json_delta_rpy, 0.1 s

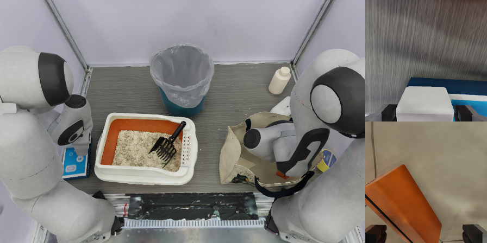R 219 -380 45, 4 -64 -77, 82 46 -34, 78. L 323 473 51, -4 27 -96, -98 -17 0, 56. Camera -123 15 956, 50 2 -86, -1 -100 -3

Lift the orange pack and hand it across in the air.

{"right": {"position": {"x": 0.5, "y": 0.1, "z": -0.2}}, "left": {"grip": 0.72}}
